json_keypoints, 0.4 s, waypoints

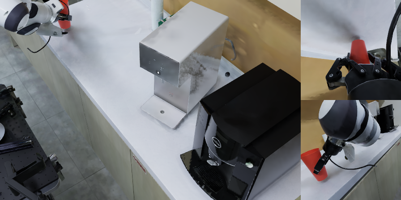R 563 372 81, 56 51 -65, -69 73 -2, 70. Camera 79 -1126 1193, 37 53 -76, 82 -57 0
{"arm": {"points": [496.2, 310.7, 159.0, 594.4, 339.4, 81.7, 532.2, 405.0, 79.9]}}

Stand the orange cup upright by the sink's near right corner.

{"arm": {"points": [497.6, 356.1, 158.3, 585.9, 399.5, 81.0, 534.0, 447.6, 81.0]}}
